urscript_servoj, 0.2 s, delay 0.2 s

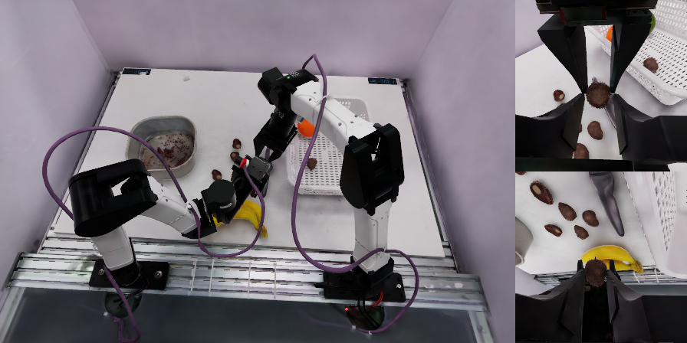R joints 33 114 105 -72 -11 63, 300 -36 137, 1 22 -98, -48 -85 -19, 30. L joints -63 102 31 69 -34 12, 283 -24 122, 88 -48 -2, -47 -85 -22, 42. Camera -164 -49 821, 52 3 -85, 5 -100 -1
servoj([0.5725, 1.9944, 1.8248, -1.2651, -0.1864, 1.0988]) # right
rq_move(165) # right
servoj([-1.0965, 1.7791, 0.5411, 1.2128, -0.5992, 0.2081]) # left
rq_move(128) # left

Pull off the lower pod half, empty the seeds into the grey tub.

rq_move(179) # right
servoj([-1.0999, 1.7850, 0.5383, 1.2204, -0.6028, 0.2077]) # left
rq_move(129) # left
